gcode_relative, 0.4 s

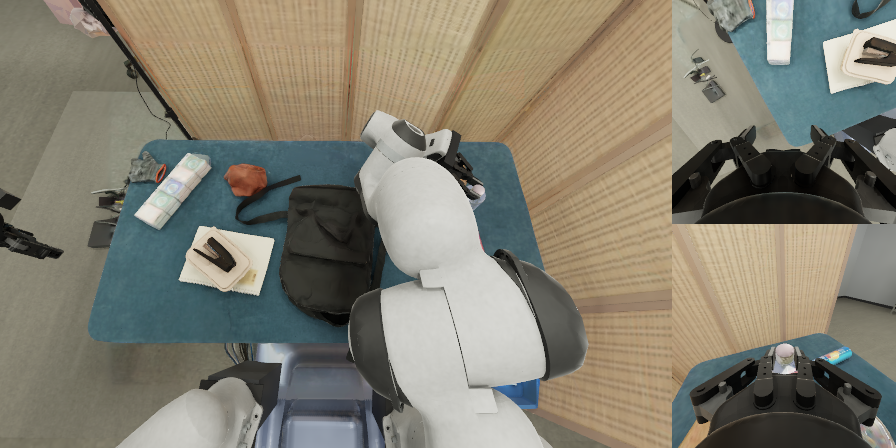R 587 -351 216, -26 -90 -35, -96 28 -2, 29. L 341 656 250, 0 0 -100, -36 -93 0, 85. Camera 224 -11 835, 36 2 -93, 8 -100 1

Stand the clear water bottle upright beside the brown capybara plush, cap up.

T1 G91 G1 X1.4 Y2.8 Z-21.7 A0.0 B0.0 C0.0 S0.0
